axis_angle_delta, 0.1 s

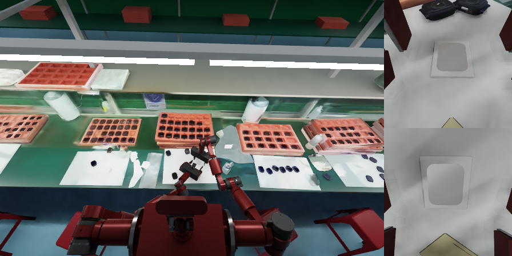R 549 -107 35, 0 1 -100, -53 -85 0, 91. L 515 -82 36, 73 -46 -50, -54 -84 0, 92. Camera -77 -17 1269, 62 -2 -78, 1 -100 2

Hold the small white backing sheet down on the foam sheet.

right position: 0.0 0.0 0.0; rotation: -0.93 -0.13 -0.34 0.1; gripper: 8.5
left gripper: 8.5
